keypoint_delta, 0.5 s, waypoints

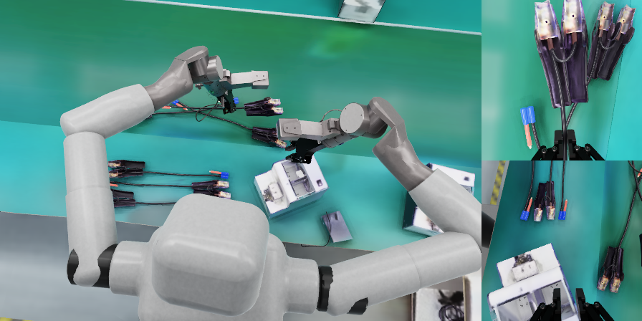R 145 1000 343, -50 86 -1, -2 -1 100, 17. L -10 1130 539, 28 96 2, 5 1 -100, 6. Camera 1217, 1 95 31, 100 -1 0

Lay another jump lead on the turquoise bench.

R500500500500500495500500504 L364525378512495503514495491
